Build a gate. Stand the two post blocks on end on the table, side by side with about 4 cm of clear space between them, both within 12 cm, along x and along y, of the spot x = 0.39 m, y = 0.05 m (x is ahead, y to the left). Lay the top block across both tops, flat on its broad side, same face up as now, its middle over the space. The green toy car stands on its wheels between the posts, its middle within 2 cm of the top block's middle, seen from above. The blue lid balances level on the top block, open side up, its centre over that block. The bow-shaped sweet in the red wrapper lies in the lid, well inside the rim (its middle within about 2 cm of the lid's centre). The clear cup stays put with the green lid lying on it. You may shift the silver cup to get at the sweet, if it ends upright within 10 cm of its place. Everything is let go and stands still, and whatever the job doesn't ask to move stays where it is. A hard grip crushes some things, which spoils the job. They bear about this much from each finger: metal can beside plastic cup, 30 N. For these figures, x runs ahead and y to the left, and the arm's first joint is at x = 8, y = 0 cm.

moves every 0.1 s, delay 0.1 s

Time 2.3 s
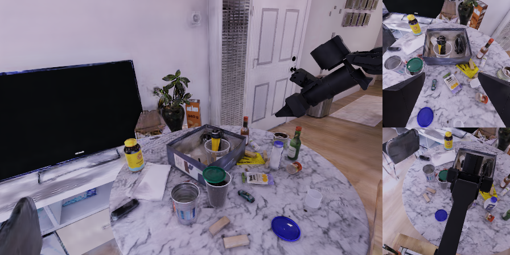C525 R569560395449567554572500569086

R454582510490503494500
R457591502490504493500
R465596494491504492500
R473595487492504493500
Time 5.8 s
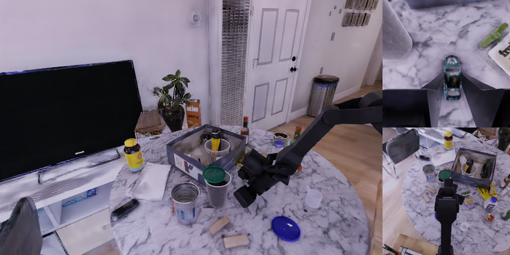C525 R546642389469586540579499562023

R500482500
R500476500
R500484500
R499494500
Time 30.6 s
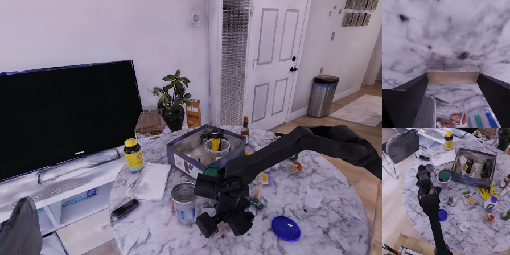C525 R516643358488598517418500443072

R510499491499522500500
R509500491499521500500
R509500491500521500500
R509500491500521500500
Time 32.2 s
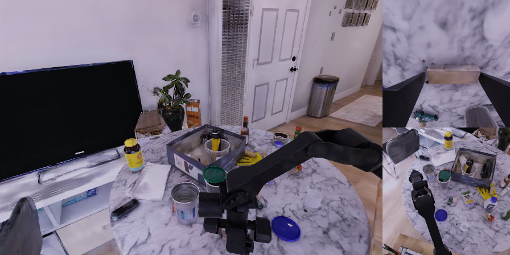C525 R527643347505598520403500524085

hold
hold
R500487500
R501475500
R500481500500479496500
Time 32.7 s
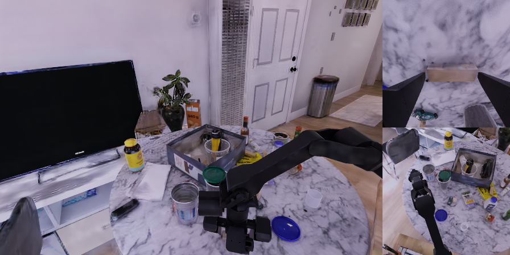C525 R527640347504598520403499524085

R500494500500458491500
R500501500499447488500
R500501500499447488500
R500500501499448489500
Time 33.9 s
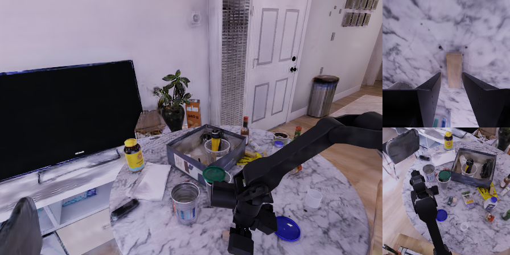C525 R528637347488598519470515406041

R505503499500497515500
R505503499499497516500
R505502498499496516500
R504504498499497515500
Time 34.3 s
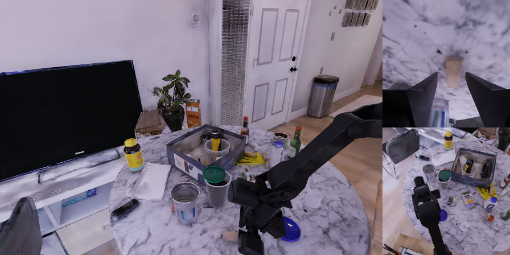C525 R530638347467593517472507404044

R505506499500497513500
R504506499500497513500
R505506499499497513500
R503506499499498508500
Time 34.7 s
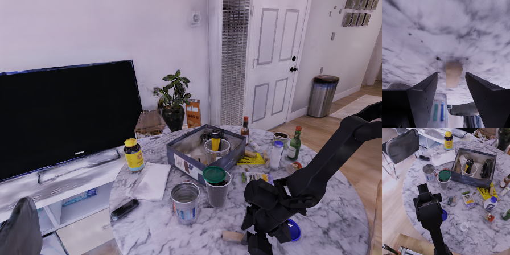C525 R531640346449585515475502403044

R501506500
R500504500
R500504500
R500503501500500500472
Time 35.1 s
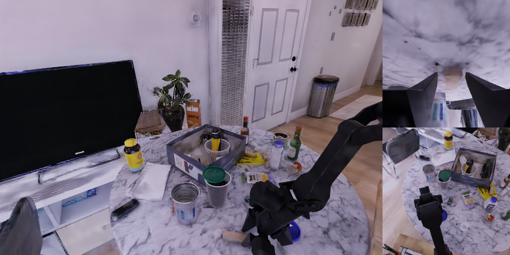C525 R532642346444582513476500403044

R500501500500500500472
R501500500500500500485
hold
hold
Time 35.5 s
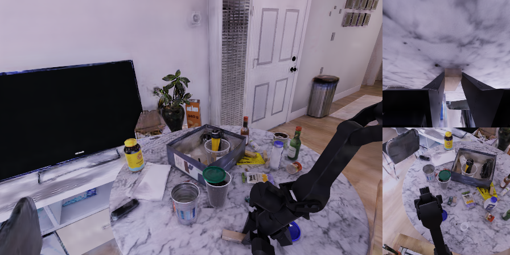C525 R532642346444582513476500403022

hold
R501496500500500500506
R501491500
R500483500
R501477500
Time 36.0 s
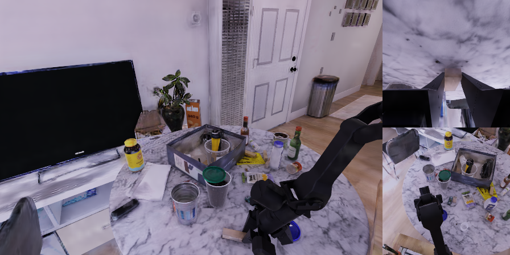C525 R532640346444582513476500403022

R500484499
R500495499
hold
hold
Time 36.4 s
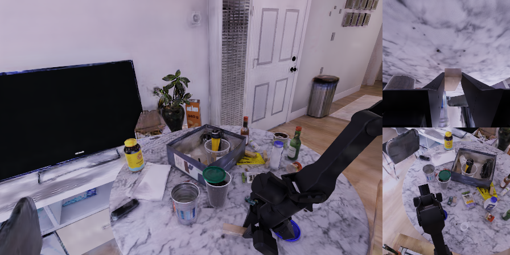C525 R532635346444582513476500403022

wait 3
R500483501496507502500
R501468501492514504500
R501459500490517506500
R501460500490516506500
R500476500480528507500
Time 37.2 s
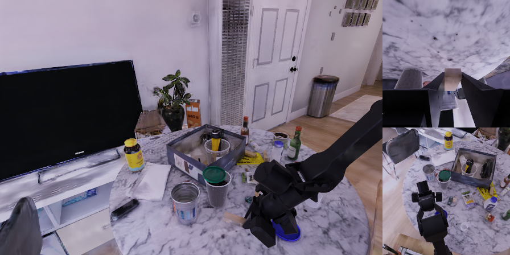C525 R532623346442580515460489409022

R500492500469540509500
R500500500464546510500
R500500499464545510500
R501501499464545510500
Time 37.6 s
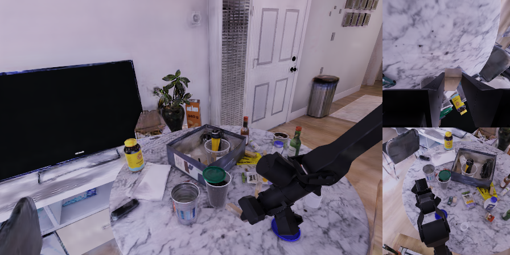C525 R532619346441579516428458446022

R500500499464545510500
R501501500464545510500
R500500500464545510500
R501501500464545509500
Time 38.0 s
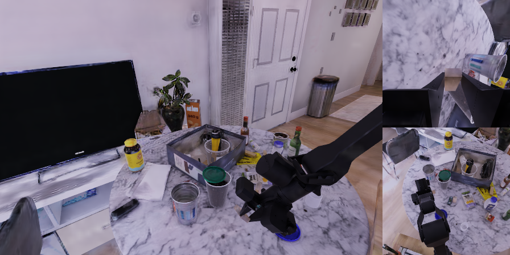C525 R532619346441579516427439532022

R500501499464545510500
R500500499465545510500
R501500499465545510500
R501501500478527506500
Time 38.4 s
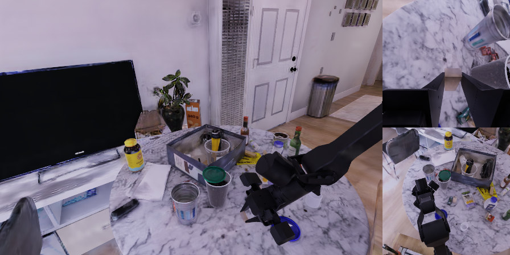C525 R532619346441579516476463590022

R501501499492509502500
hold
hold
hold
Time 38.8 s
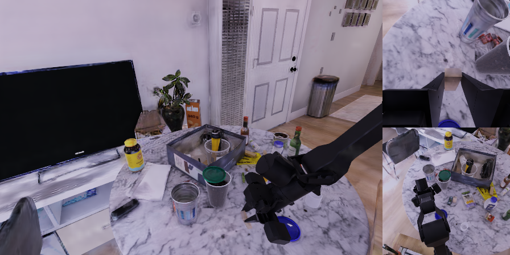C525 R532619346441579516492474596022

R501501503500503501500
R502503513499510503500
R505505526497519508500
R509507537496528512500
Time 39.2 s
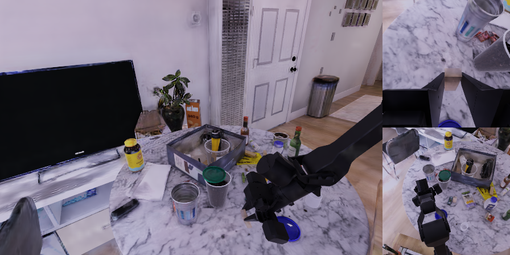C525 R532620349440577521502475597022

R514506543495532515500
R519503544495534518500
R523502541495533519500
R523500535496529518500
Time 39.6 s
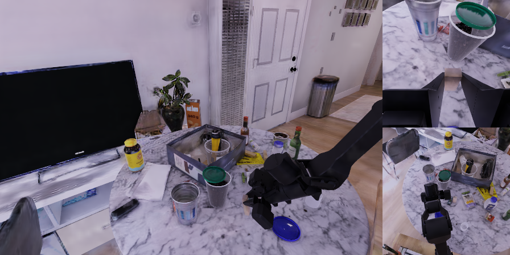C525 R538621365439566544548486587022

R521499528497523515500
R514499516498514509500
R506500507499506504500
hold
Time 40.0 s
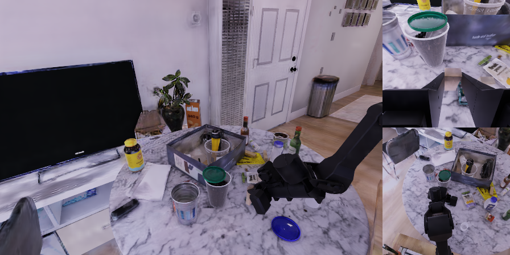C525 R545621375442557559571500570022

hold
hold
hold
R500504500
R500508499
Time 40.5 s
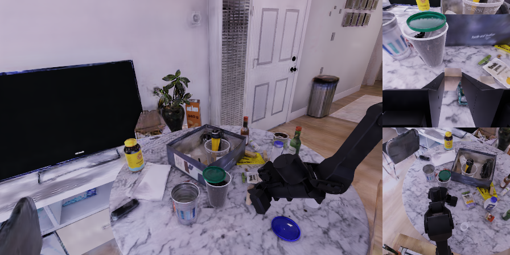C525 R545621375442557559571500570022

R500509500
R500509500
R499509501
R500509500
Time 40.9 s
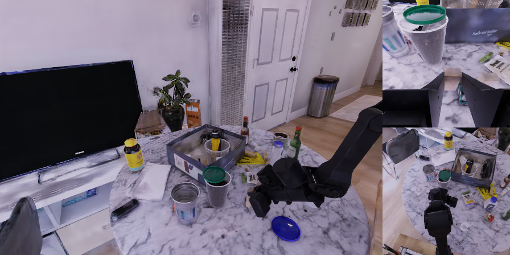C525 R545625375442557559572500570022

R500507501
R500507500
R500504501
R499502500
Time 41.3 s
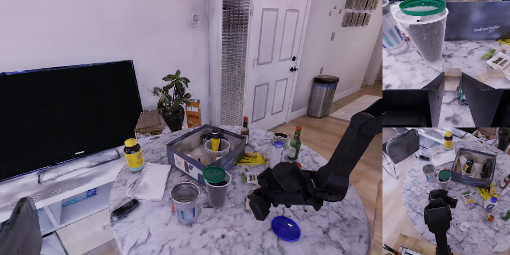C525 R545628375442557559572500570022

R500502500500499500519
R499500500500499500519
R500500500500500500512
hold
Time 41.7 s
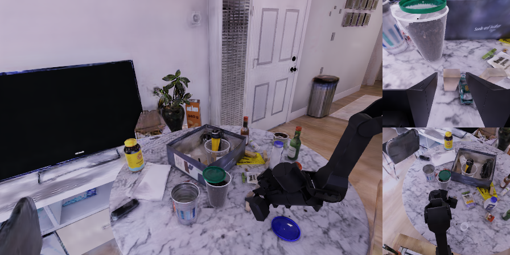C525 R545628375442557559571500570042

hold
hold
hold
R503493497
R506483493
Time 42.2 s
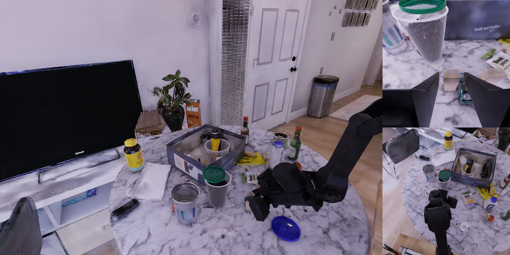C525 R545628375442557559571500570039

R511470488
R515461486
R514458505498500496500
R512460525496500492500
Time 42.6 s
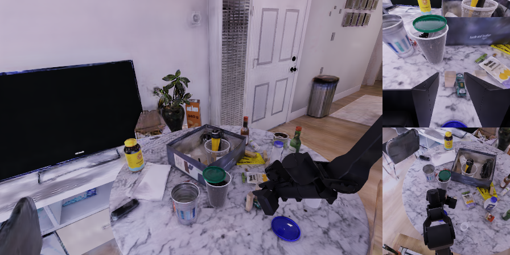C525 R549615372443557559571500570039

R510460535495500490500
R509460534496499490500
R510459534496499491500
R510459535496500491500
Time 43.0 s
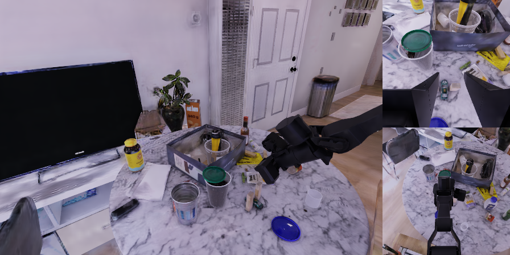C525 R553600384451568554571495571039

R510459534495499491500
R510459535495500491500
R506475521497500495500
R502492506
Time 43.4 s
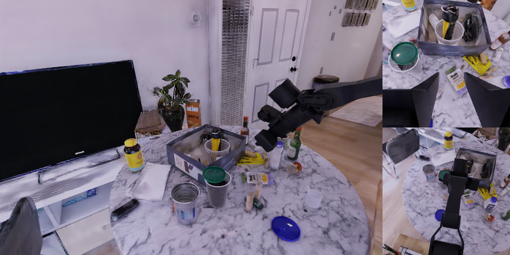C525 R557584397459577549570491571039

R499503499
hold
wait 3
R499501503
R498503512499500499500
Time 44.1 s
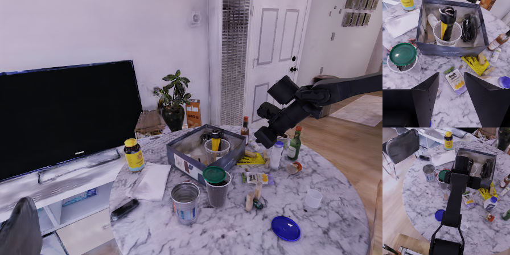C525 R557584398460577549569491571039

R496507525498499498500
R495512537496499497500
R496518547495499497500
R500524556494500498500
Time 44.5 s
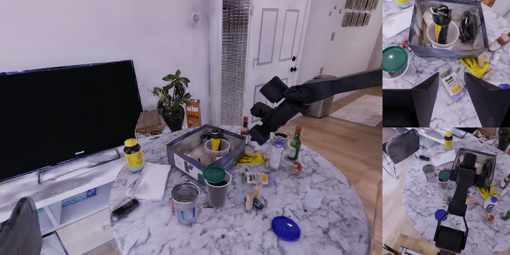C525 R555588409462581545569492572039

R504529562493500499500
R511536564492500499500
R518539564493499500500
R523543560493499501500
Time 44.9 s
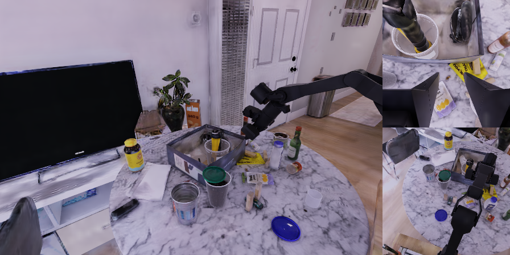C525 R558601434463585536569499572039

R527542554494500502500
R528540546495500502500
R526534537497500503500
R521527525497500502500
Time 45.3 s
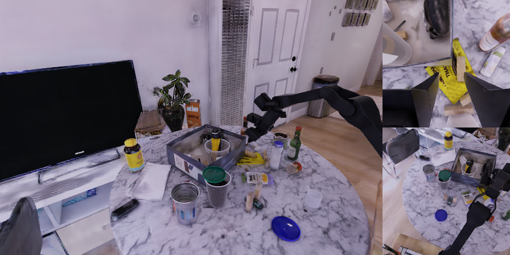C525 R569618454461587529569507572039

R513516514
R505505506
hold
hold
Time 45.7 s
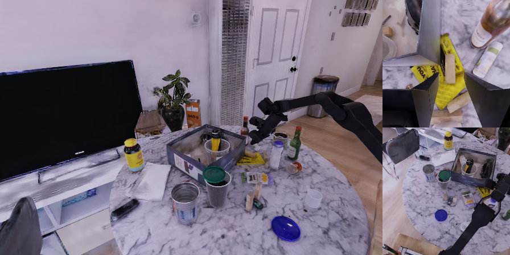C525 R573624459460587527569510571039

hold
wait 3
R500504500
R500510499499500499500
R500512499
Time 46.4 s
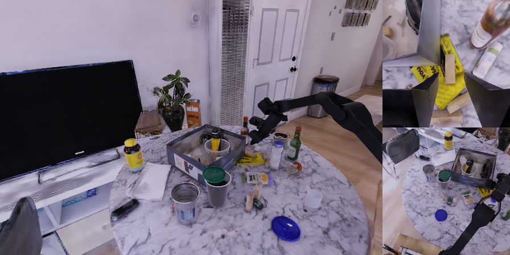C525 R573625459460587527569510571039

R499511500498500499500
R499512500
R500512500499500498500
R499512499
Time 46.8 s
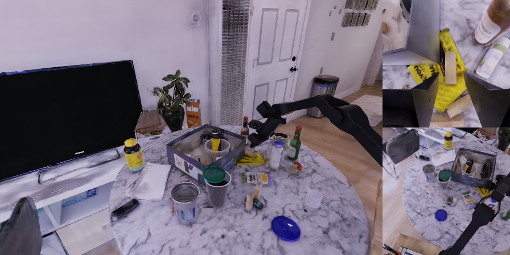C525 R573630459461588525569510571039

R499512500499500498500
R500512500
R500512499498500499500
R499512499
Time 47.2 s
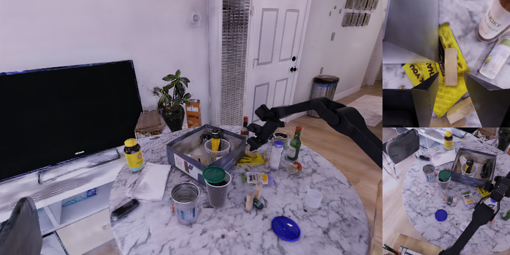C525 R573634458463590524569510571039

R499512500498500498500
R499512499
R500509499
R499508499
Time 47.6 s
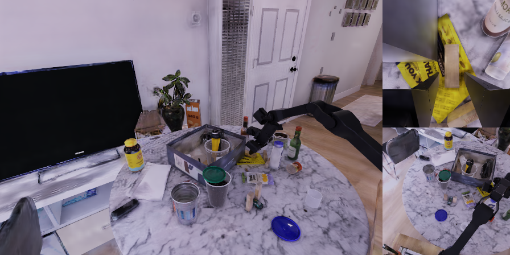C525 R572639458464591522569510571039

R500507500499500499500
R500505499
R500502500
R500502500500500500477
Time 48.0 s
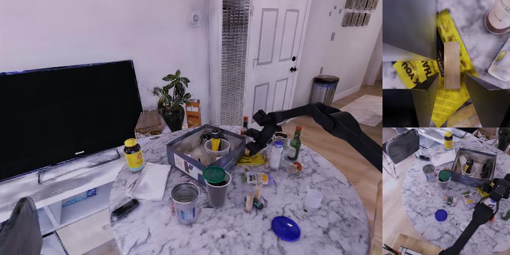C525 R572641458465591521569510571039

R500501500500500500477
R500501500500500500489
R500501500500500500495
R500501499499500500495
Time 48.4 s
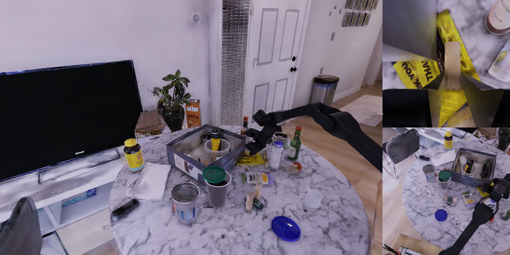C525 R572641458465591521569510571022

R500500500500500500495
R500496500500500500505
R501491500
R501481501502500501500
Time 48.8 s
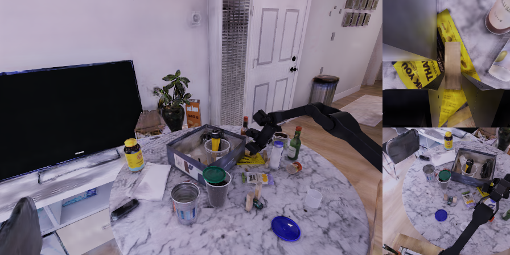C525 R572641458465591521569510571022

R501473502504500503500
R503461501505501505500
R504454497505501506500
R504447496506501506500
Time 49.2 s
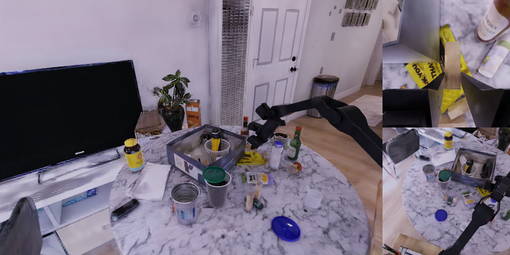C525 R573629458461589525569510571022

R503446497506501506500
R502447496505501506500
R501448495505500506500
R496453482503500503500
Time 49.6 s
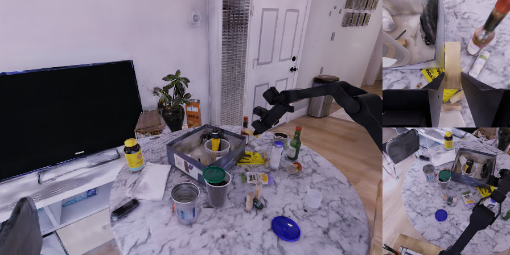C525 R574608457454583533569510571022

R492458470
R493476478511481492500
R497492492523462483500
R502500501529453478500
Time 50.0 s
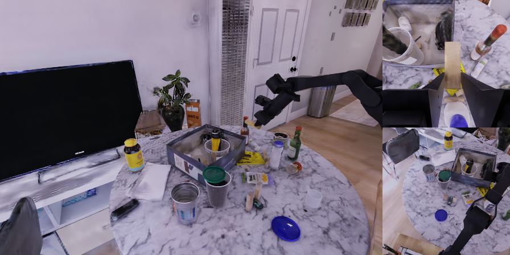C525 R572594449453581534557499582022

R501500500528454478500
R500497500517473487500
R499499500506491496500
hold
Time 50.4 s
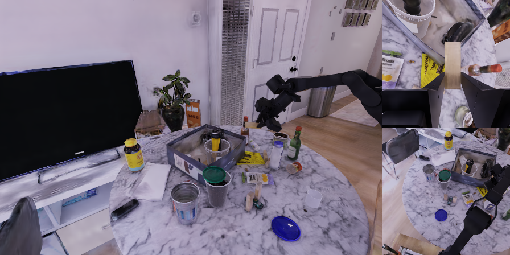C525 R572595450453581534505464593022

hold
hold
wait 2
R490507487498494498500
R469525451493481493500
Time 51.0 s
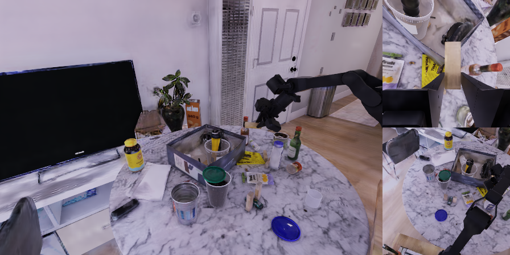C525 R572595449453581534507465594022

R451546406487465488500
R451555373483455486500
R467551364482453486500
R485538379485458488500
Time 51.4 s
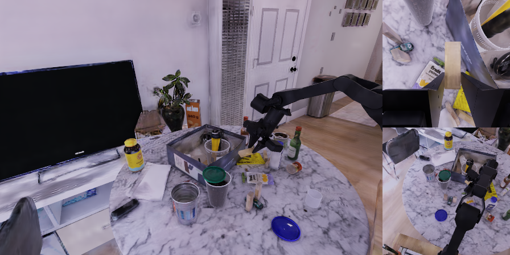C525 R556611410459591495457485589022

R498523421490472493500
R502508468496489497500
R501502494
hold
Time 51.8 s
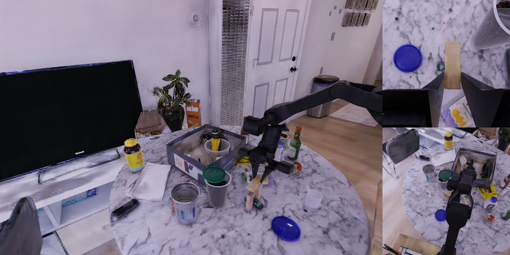C525 R554619383472592472429500571022

hold
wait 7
R500502500
R500505500
R501507500
